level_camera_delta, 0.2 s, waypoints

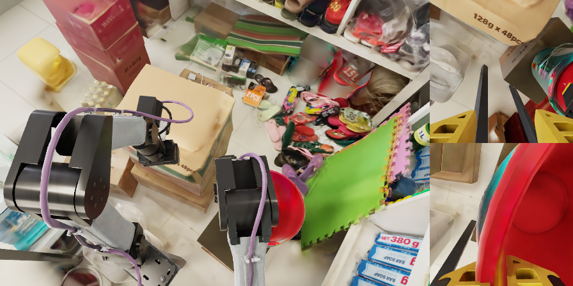R 55 910 219, 7 99 14, 96 -3 -26, 5. L -146 729 288, 11 99 11, 99 -12 5, 42. Camera 702, 0 91 42, 100 0 0

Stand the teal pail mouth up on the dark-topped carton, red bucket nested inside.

R500513492496498500495 L500500500500500500499
